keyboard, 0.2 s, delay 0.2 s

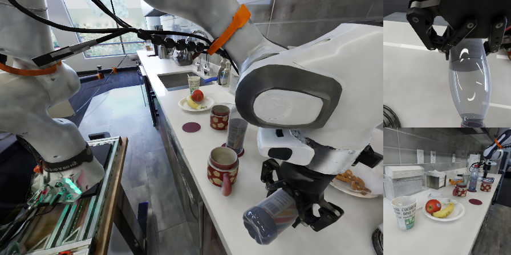R 193 352 183, 0 100 0, -45 0 89, 64. Camera 412, -2 56 83, 100 4 0

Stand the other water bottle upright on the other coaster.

> a30 r18 w6 i6 q4 l5 x40
